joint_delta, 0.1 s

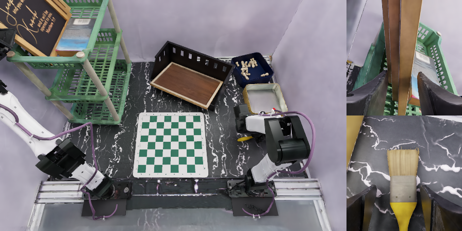R joints 6 93 35 -21 62 77, 260 -412 29, 20 -87 -45, -98 -22 0, 60. L joints 50 92 119 -21 49 -36, 347 514 537, 100 3 9, -2 -86 52, 39. Camera -183 15 948, 50 1 -86, -1 -100 -2

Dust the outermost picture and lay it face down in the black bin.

R500518479531495491499 L488510508509495514498
